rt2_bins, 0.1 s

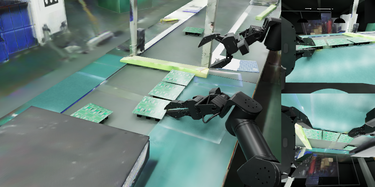R 463 -230 162, 80 18 -57, 56 13 82, 108. L 504 48 25, 88 -17 -44, -42 11 -90, 13. Camera 155 971 664, 40 -77 -50, -89 -46 -1

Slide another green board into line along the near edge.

0 128 128 128 128 128 128 0 124 128 129 128 128 128 216
